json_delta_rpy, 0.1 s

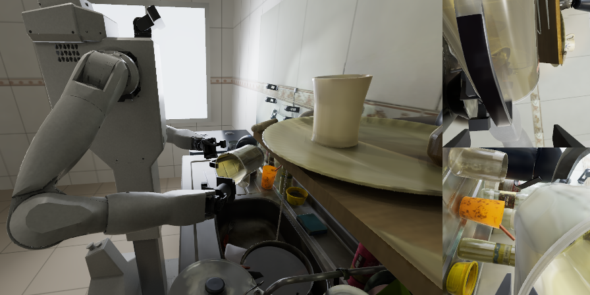R 420 -165 334, 52 85 -11, -3 15 99, 6. L 371 47 398, 32 -94 11, -11 8 99, 60. Camera 260 -955 784, 13 93 -34, 99 -14 0

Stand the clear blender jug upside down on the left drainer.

{"right": {"position": {"x": -0.3, "y": 0.5, "z": 0.3}, "grip": 0.00}, "left": {"position": {"x": 1.1, "y": 1.2, "z": 0.1}, "rotation": {"roll": 0.0, "pitch": 0.2, "yaw": -0.1}}}
